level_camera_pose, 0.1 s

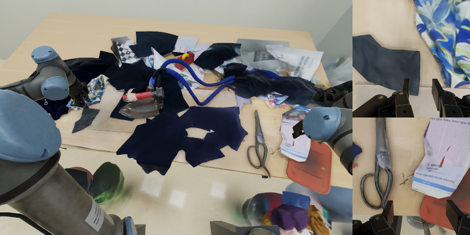R 482 582 235, 0 100 0, 99 0 -10, 68. L -462 696 466, 0 100 0, 6 0 100, 32. Camera 760, -1 88 48, 100 1 0
R621646309500600500599500490068 L384674367500600500506500600032

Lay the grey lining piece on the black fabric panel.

L384677367500600500506500600032
